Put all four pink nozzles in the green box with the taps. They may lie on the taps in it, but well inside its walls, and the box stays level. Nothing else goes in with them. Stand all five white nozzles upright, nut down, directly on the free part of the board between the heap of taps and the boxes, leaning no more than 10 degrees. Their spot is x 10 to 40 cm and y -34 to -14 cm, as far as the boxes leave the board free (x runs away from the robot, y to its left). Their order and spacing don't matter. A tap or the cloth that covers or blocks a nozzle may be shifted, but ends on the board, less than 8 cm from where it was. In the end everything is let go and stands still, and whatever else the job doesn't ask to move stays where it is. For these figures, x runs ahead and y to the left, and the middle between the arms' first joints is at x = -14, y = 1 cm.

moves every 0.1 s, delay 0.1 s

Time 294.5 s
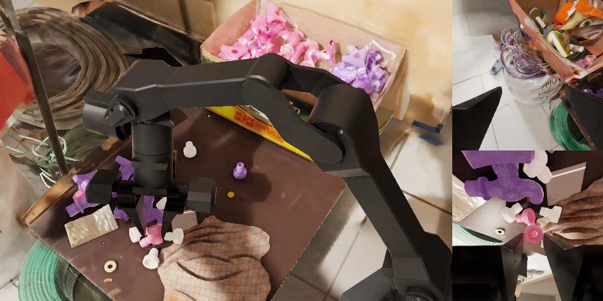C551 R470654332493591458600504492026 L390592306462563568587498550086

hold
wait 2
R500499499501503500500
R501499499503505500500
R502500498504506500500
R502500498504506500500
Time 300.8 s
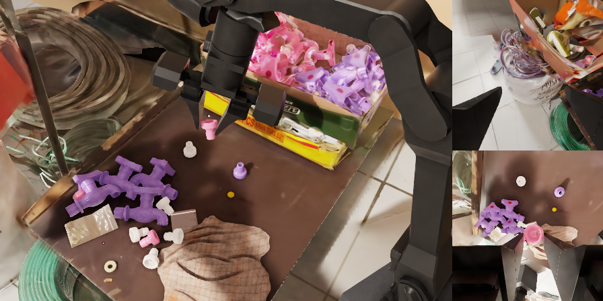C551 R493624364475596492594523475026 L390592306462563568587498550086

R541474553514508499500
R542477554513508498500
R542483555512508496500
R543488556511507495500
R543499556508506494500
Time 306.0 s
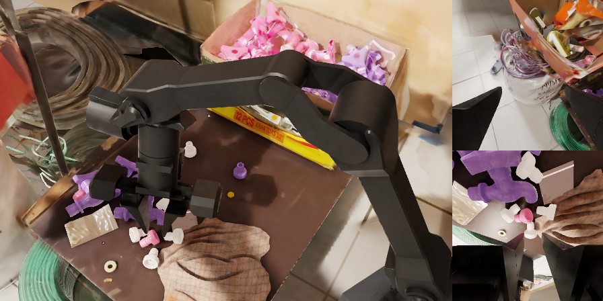C551 R471653331489593464599506484024 L390592306462563568587498550086

hold
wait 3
R499507498
R497513496
R497521493
R496525491
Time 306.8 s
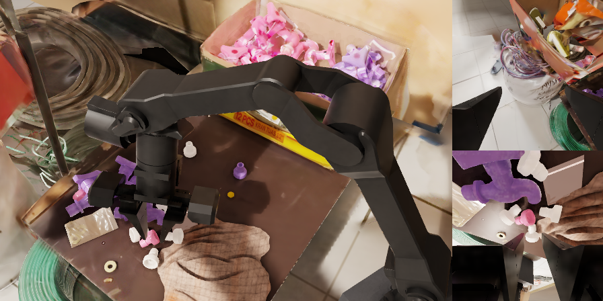C551 R470657330489593464599506484024 L390592306462563568587498550086

R498520493
R498511496
R499504498
R500502500
R500501500500500500495
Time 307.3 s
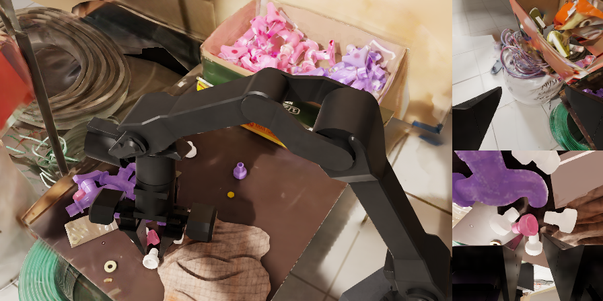C551 R469663328489593464599506484024 L390592306462563568587498550086

R500501500500500500495
R500501500500500500490
R501501500500500500491
R500500499500500500493
R500500499500500500494
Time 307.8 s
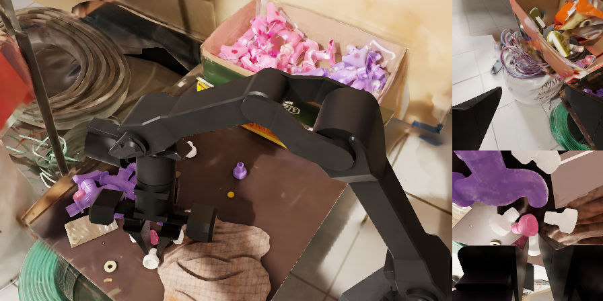C551 R469664328488593464599506484011 L390592306462563568587498550086

R500500500500500500495
R500500500500500500495
R500500500500500500505
hold
hold
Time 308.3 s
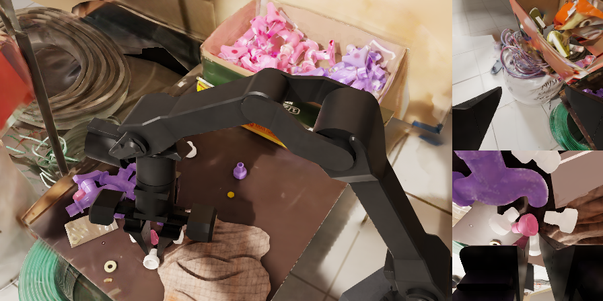C551 R469664328488593464599506484010 L390592306462563568587498550086

hold
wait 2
R501492502
R501485503
R501480504
R501479504
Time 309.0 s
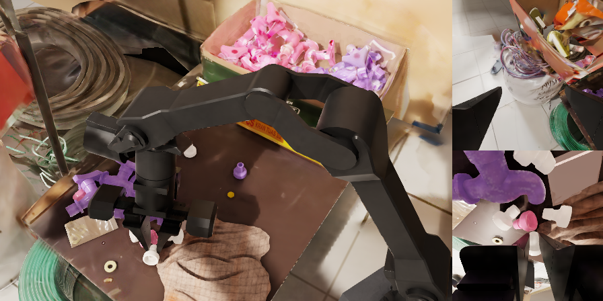C551 R470660328489593464599506484010 L390592306462563568587498550086

R501487503
R500495501
hold
hold
hold
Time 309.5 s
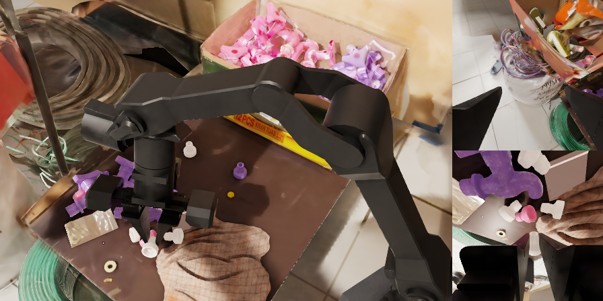C551 R470656329489593464599506484010 L390592306462563568587498550086

hold
R502497505505497504500
R505493509510493509500
R510489519521486517500
R514485528530481523500
R517485535538479524500
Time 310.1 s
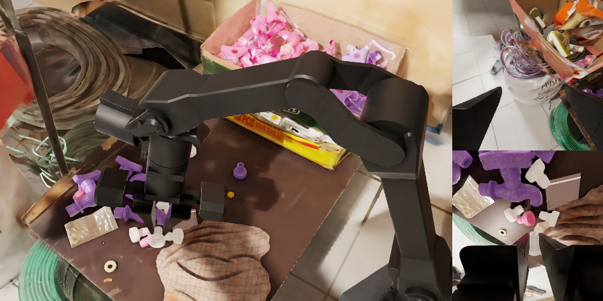C551 R472653334476595479597524500010 L390592306462563568587498550086

R520488538542480523500
R522493539546483519500
R522496540548486517500
R523501540550491512500
R523504540550495509500
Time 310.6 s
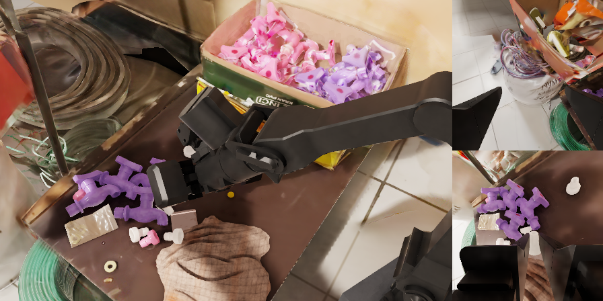C551 R482649354442575532576535556010 L390592306462563568587498550086

R520512535544500506500
R517516531539503504500
R509519519525503502500
R504519511513502501500
R500514505504500500500
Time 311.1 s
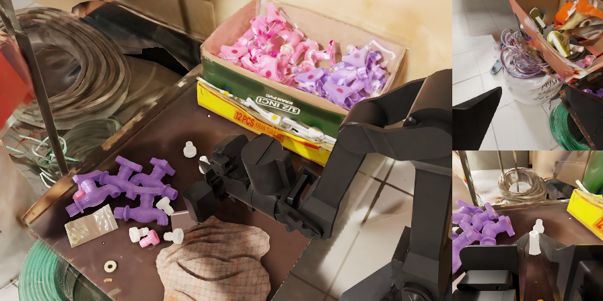C551 R489656369435535568572501569010 L390592306462563568587498550086

R500509502
R499503500
hold
R500500500500500500516
R500500500500500500516
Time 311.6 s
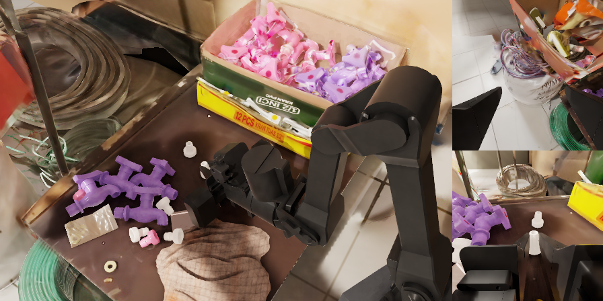C551 R489659370435535568573500569013 L390592306462563568587498550086

R500500500500500500510
hold
hold
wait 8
R501494498
R502488496500500499500
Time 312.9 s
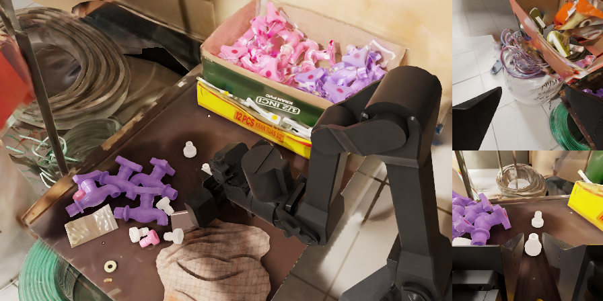C551 R489659369435535568572500569026 L390592306462563568587498550086

R499478487501493489500
R496471480502486479500
R488474470504475468506
R481480462505467463506
R476492456505460463507
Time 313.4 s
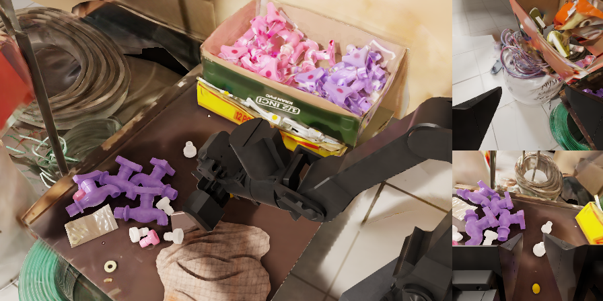C551 R486649360435554553549477584030 L390592306462563568587498550086

R476502454504457464500
R477511456502457468500
R478515457501457471500
R484514469500467480500
R488510478500477488500
